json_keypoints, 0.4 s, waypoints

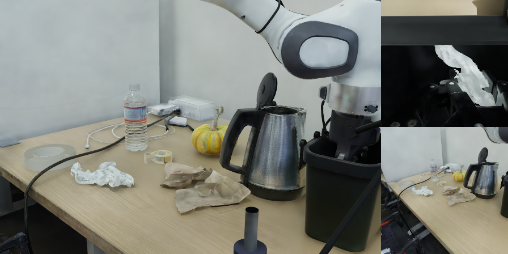R 570 -374 54, 0 0 -100, -100 -5 0, 37. Camera -87 -608 384, 70 65 -29, 68 -73 0
{"arm": {"points": [569.4, -374.5, 173.6, 598.2, -372.5, 53.7, 541.1, -375.3, 53.6]}}

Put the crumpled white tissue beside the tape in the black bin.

{"arm": {"points": [569.6, -374.5, 175.2, 609.5, -372.0, 55.3, 530.1, -375.9, 55.1]}}
